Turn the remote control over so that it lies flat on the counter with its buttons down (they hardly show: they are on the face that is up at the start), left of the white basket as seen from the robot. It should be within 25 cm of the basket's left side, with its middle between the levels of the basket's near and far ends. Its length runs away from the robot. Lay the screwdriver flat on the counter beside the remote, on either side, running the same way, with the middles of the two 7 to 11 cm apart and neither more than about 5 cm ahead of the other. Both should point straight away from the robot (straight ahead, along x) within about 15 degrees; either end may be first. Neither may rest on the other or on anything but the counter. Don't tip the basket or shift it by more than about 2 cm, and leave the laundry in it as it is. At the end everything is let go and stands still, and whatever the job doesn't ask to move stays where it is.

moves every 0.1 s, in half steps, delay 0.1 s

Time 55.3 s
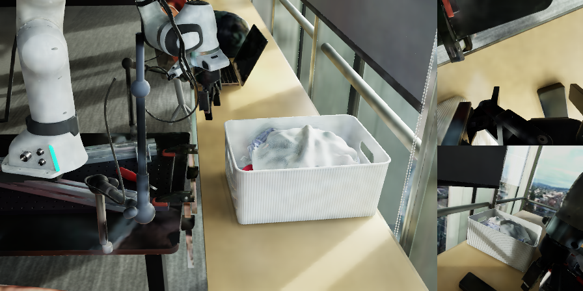C528 R494660594512599506527491596088e421510553

R406484441505512522500
R398486433506514526500
R414490447505512520500
R417492444505512520500
R414496439507514522500
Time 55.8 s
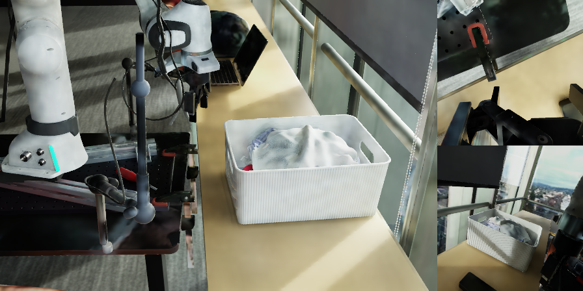C528 R483657584501600508534492594088e411507549

R409498429508516525500
R426498444507514520500
R426500442508514518500
R423504439507514520500
R414508431509514523500
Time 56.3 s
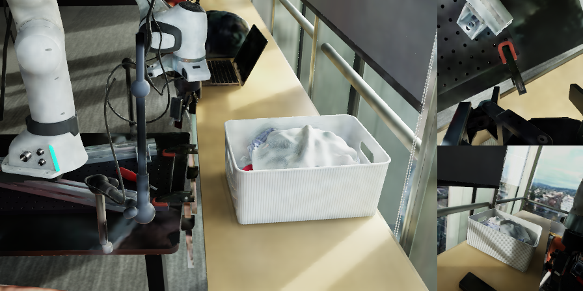C528 R473657573491599511540493591088e406505545

R429506447508512518500
R431508445508514518500
R429510445510514519500
R424514435511516521500
R436510451510514517500
